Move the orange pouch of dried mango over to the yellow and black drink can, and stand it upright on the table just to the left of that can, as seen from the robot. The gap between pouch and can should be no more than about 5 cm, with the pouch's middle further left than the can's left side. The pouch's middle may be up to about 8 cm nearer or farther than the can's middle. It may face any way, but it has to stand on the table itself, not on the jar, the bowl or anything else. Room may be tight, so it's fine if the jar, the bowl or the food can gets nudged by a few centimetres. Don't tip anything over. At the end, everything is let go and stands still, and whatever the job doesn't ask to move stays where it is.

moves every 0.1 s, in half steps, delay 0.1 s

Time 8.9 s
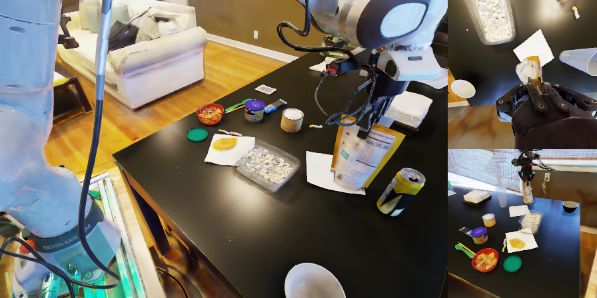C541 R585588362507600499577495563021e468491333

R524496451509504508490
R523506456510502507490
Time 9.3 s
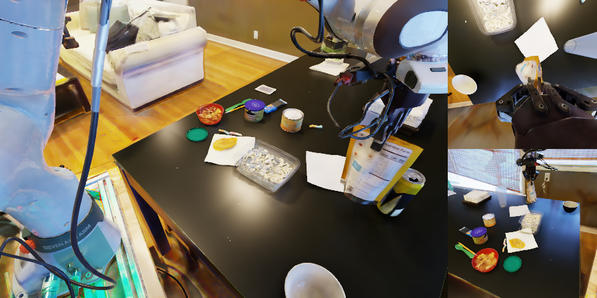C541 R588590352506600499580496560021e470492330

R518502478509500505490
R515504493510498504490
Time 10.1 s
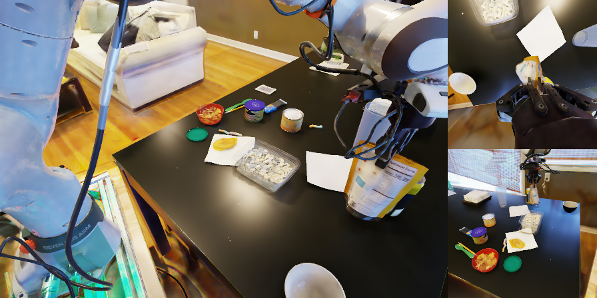C541 R590597346504600499581497558021e474496329

R510502504510496501490
R511496505510496501490
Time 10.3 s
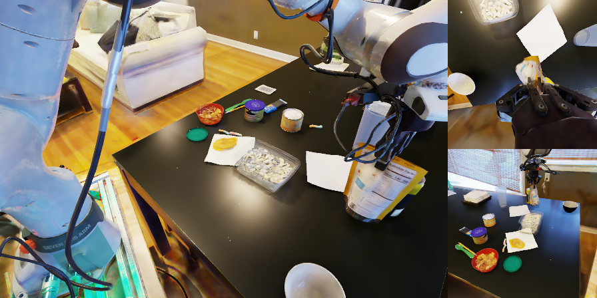C541 R590598346504600499581498558021e474496329

R510492507510498501490
R510486510510498501490
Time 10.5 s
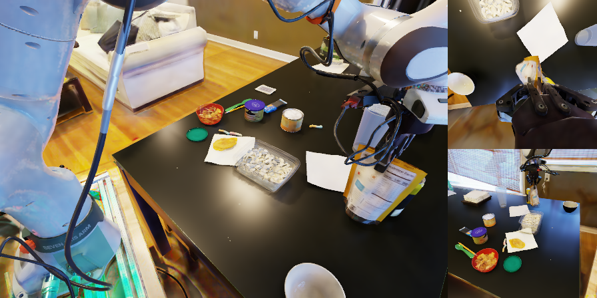C541 R590599346504600499581498559021e475497329

R510484510511498500490
R509484511511498500490
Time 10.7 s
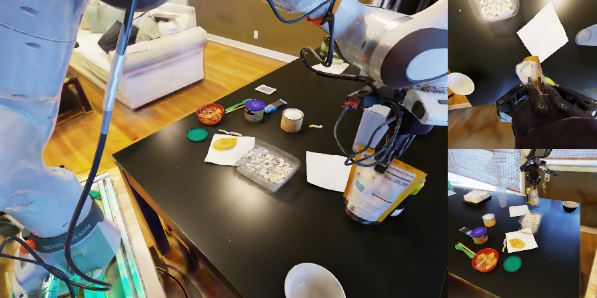C541 R591600345504600499581498559021e475497329

R509484511510498501490
R507486507507498501490
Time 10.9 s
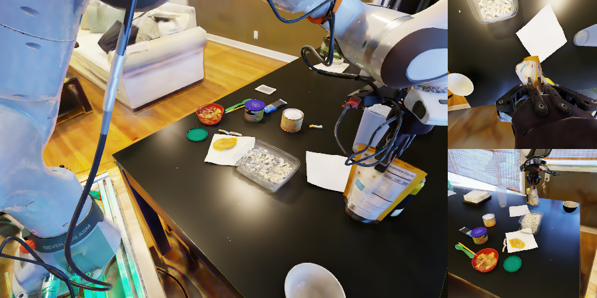C541 R591599346504600500581497559021e475497329

R504490504
R497496503
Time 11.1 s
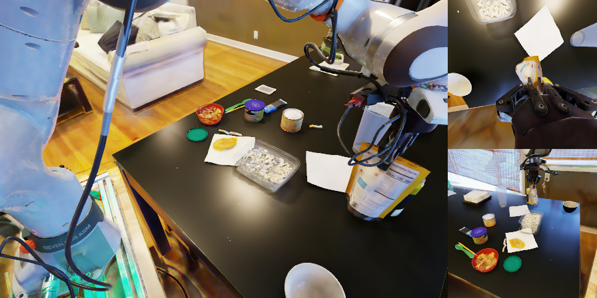C541 R592598346505600502581495559021e475497329

R494500503
R493502502
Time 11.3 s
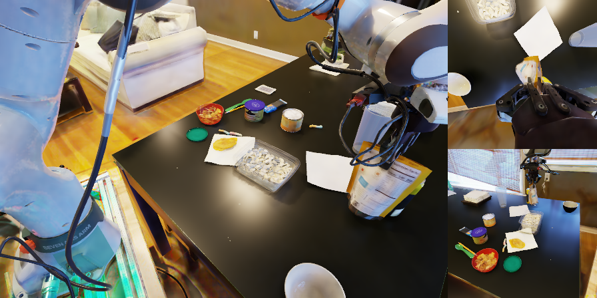C541 R592597346505600503581495559021e475497329

R496502502
hold
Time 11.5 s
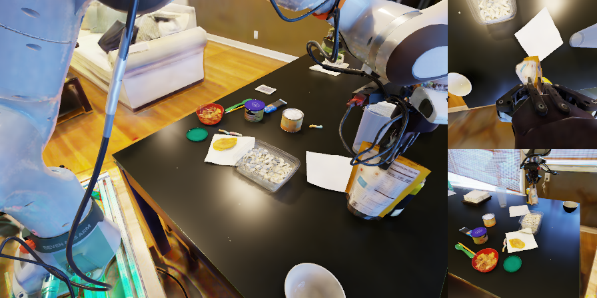C541 R592598347504600503581495559021e475497329

hold
hold
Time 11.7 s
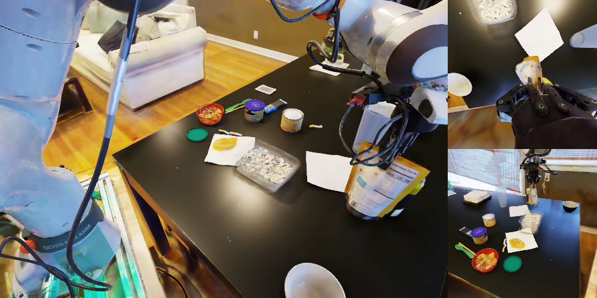C541 R592598347503600503580496559021e475497329

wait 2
R500508500
R500518500
R501524501
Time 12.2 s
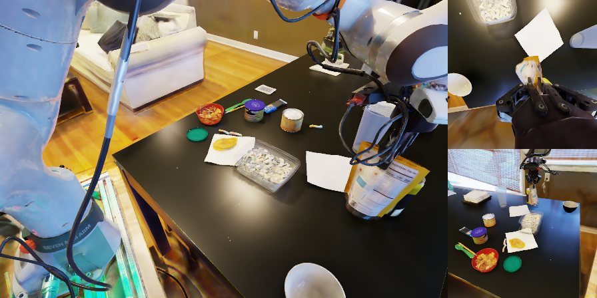C541 R592598347503600503580496559021e476498329

R501528501
R504522501
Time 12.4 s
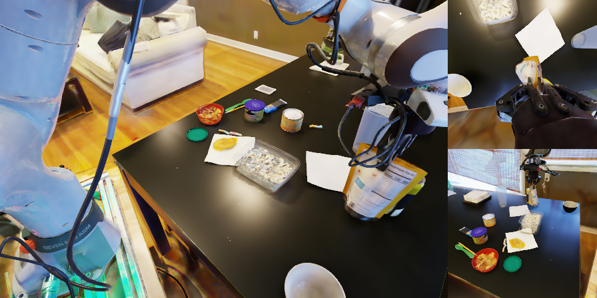C541 R591600347502600503580497559021e476498329

R507518501
R507510501500500494528
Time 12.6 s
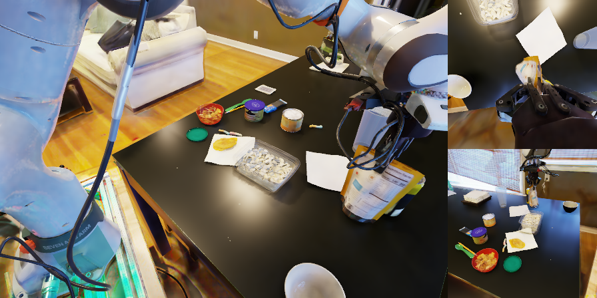C541 R591601347501600503580497559021e476499329

R510504501500500494528
R510502501501500493528
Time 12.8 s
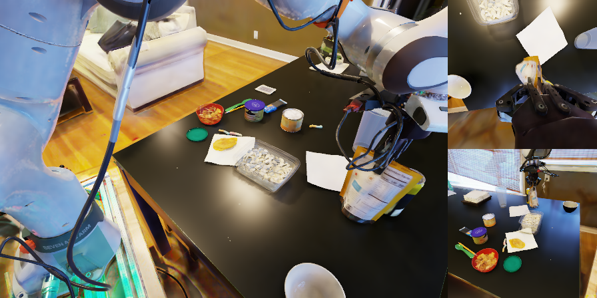C541 R591602347501600503580498559021e477499329

R510502501500500494519
R508502500500500494509
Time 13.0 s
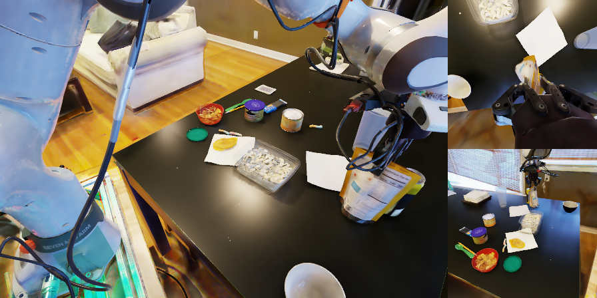C541 R591602347502600503580497559044e477499329

R506504500
R501506499
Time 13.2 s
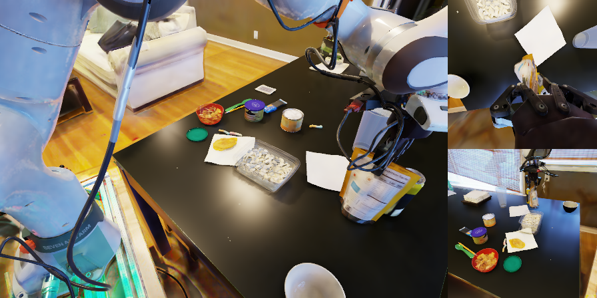C541 R592602347503600503580496559049e477499329

R499506499
R496504499
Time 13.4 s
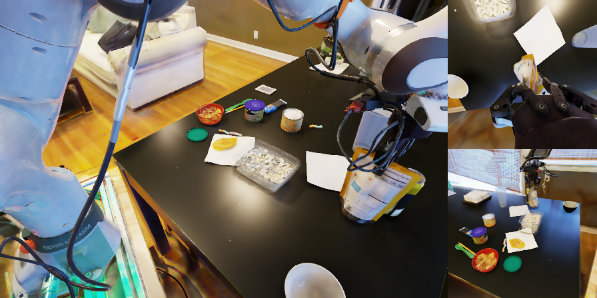C541 R592602347504600503580495559049e477499329

R496502499
hold
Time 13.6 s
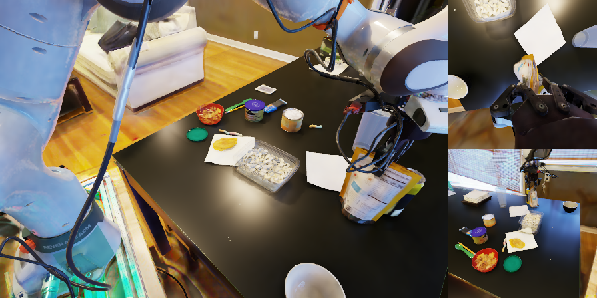C541 R592603347504600503580495559049e477499329

hold
R496470499500500500540
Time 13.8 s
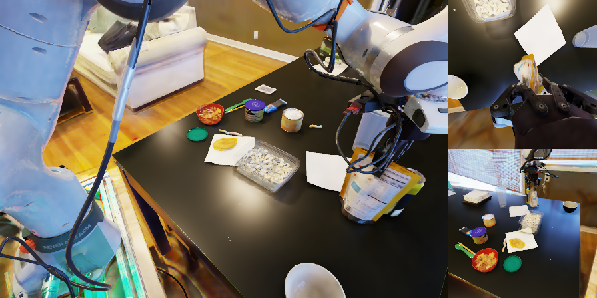C541 R592603347504600503580495559049e477499329

R496444499500500500540
R489402497500500500537
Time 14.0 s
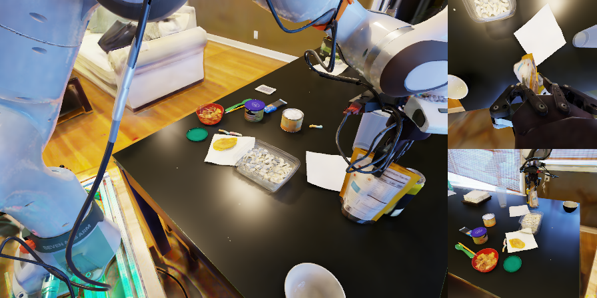C541 R592602347504600503580495559057e476499329

R480370495499500501528
R467364491499500504518
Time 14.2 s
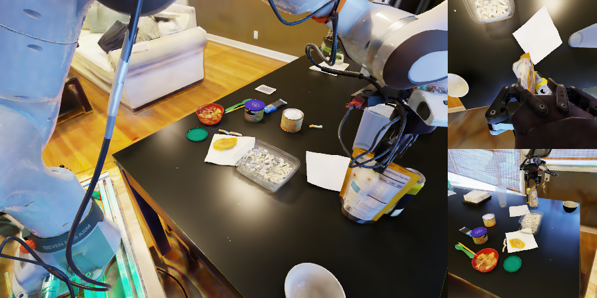C541 R593597347506600504580493559076e475497329

R459370488499500504508
R464412485
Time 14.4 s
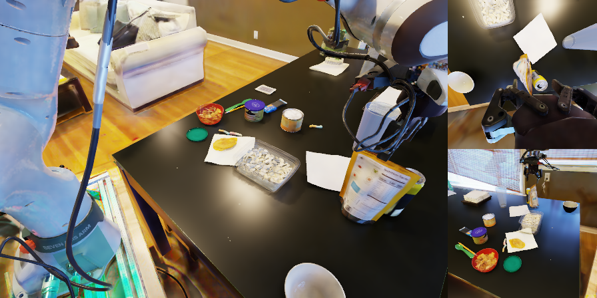C541 R592587348506600505580492559089e472493328

R470452485496500504500
R476484485494502506500
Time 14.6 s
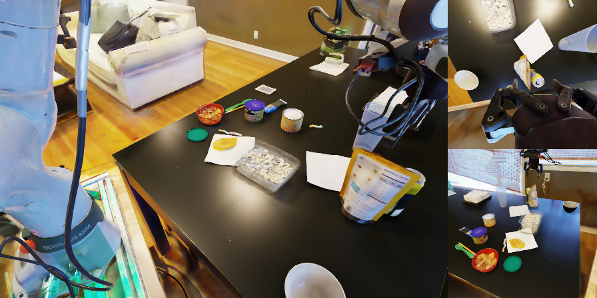C541 R591580348507600505580492560089e470491327

R478500485494502506500
R481502485494500506500
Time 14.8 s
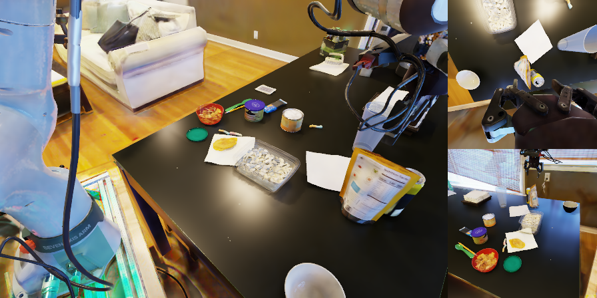C541 R590578348507600505580492559088e468489327

R484498485494500506500
R487494488494500506500
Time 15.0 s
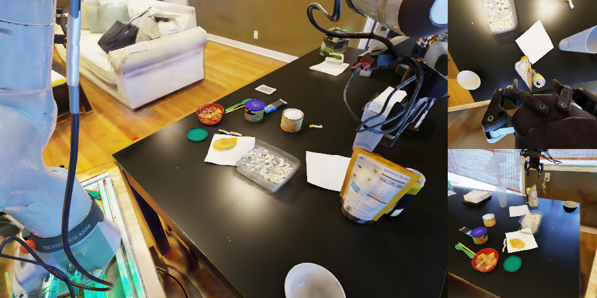C541 R589579347506600505580493560088e468489327

R491492492
R496492496
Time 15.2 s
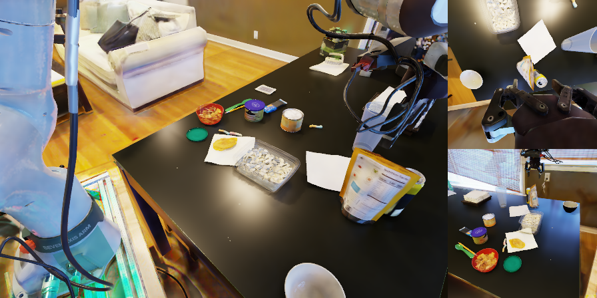C541 R588579346504600504580495560088e468489327

R500494500
R503496503
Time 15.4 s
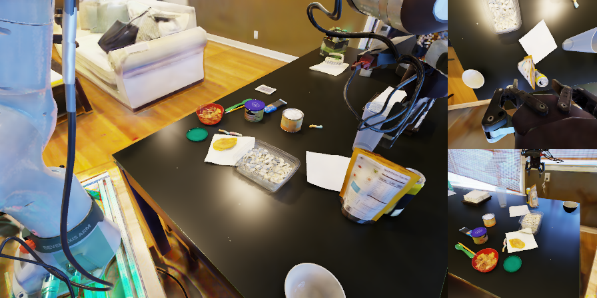C541 R587578346503600503580495560088e468489327

R503500503
R504500504
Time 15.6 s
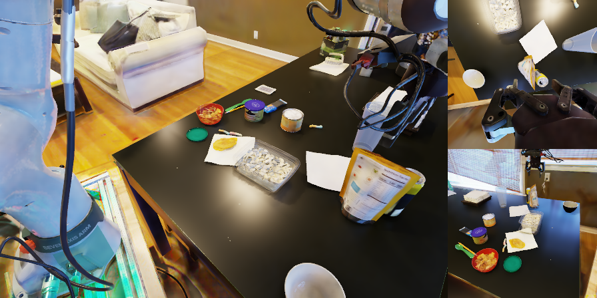C541 R587578346503600503580495560088e468489327

R504500501
R504502501
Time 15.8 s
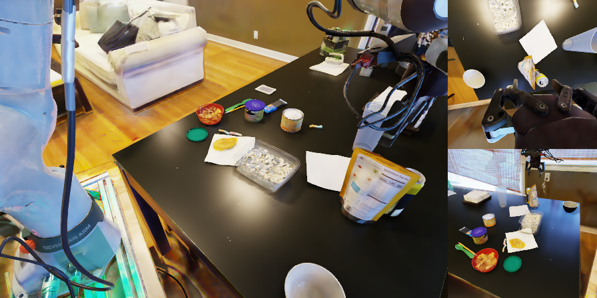C541 R587578346503600503580496560088e468489327

R504502501
R504504501
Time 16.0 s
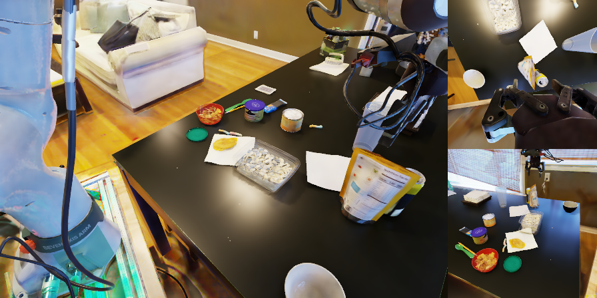C541 R587578346503600503580496560088e468489327

R504504501
R503504500
R503504500
R503504500
R503502500
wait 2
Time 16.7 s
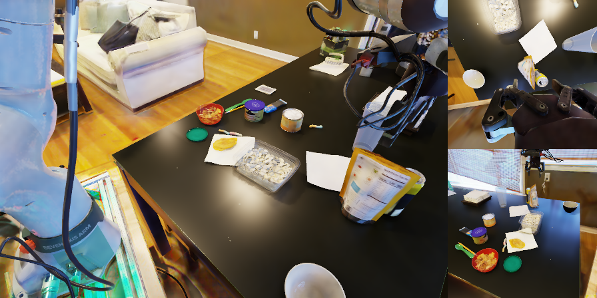C541 R587578346503600503580496560088e468489327

hold
hold
